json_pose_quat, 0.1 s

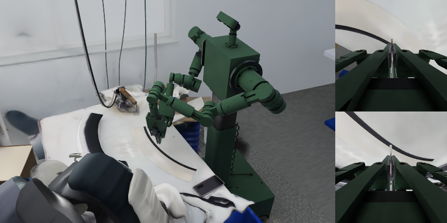R 424 53 119, 28 34 -90, -78 63 0, 3. L 466 106 128, -15 -19 -97, 78 -63 0, 3. Camera 906 1477 1316, -28 -78 -56, -94 34 0
{"right": {"position": [0.424, 0.053, 0.119], "rotation": [0.202, -0.420, 0.880, 0.096], "gripper": 0.003}, "left": {"position": [0.466, 0.106, 0.128], "rotation": [0.054, 0.895, 0.428, -0.111], "gripper": 0.003}}

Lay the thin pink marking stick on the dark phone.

{"right": {"rotation": [0.203, -0.420, 0.879, 0.096], "gripper": 0.043}, "left": {"rotation": [0.054, 0.896, 0.427, -0.111], "gripper": 0.000}}
